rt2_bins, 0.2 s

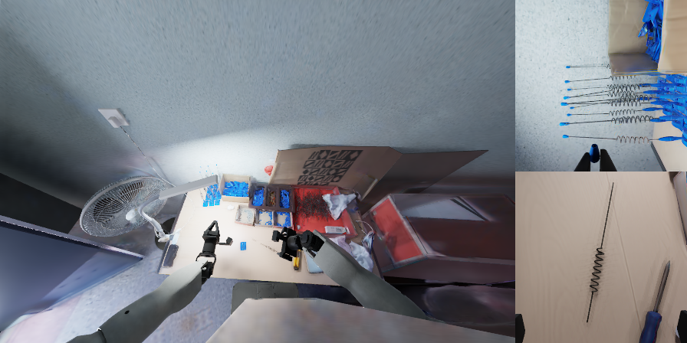R 330 -56 152, 13 48 -87, 97 -26 0, 89. L 428 279 183, 99 -4 -10, -10 5 -99, 6. Base. Camera 162 59 984, 60 0 -80, 0 -100 0

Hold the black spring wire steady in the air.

0 132 128 130 128 127 127 3 127 132 130 125 123 132 255 128 128 128
